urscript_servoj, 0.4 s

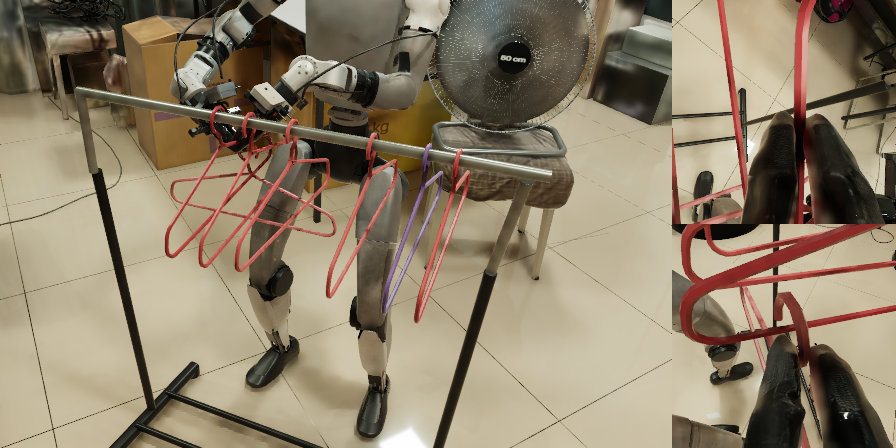R joints -14 -42 28 34 24 -23 65, 257 -136 789, 23 84 -48, 97 -23 7, 7. L joints -32 4 -37 3 -83 30 55, 322 -88 838, 60 -47 -65, -9 -84 53, 6. Camera 1146 467 1317, -77 -33 -55, -42 91 5
servoj([-0.2400, -0.7377, 0.4850, 0.5892, 0.4157, -0.4094, 1.1322]) # right
rq_move(234) # right
servoj([-0.5598, 0.0727, -0.6504, 0.0483, -1.4517, 0.5319, 0.9519]) # left
rq_move(236) # left

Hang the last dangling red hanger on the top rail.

servoj([-0.2824, -0.7257, 0.4588, 0.7263, 0.4386, -0.4923, 1.2061]) # right
rq_move(255) # right
rq_move(255) # left
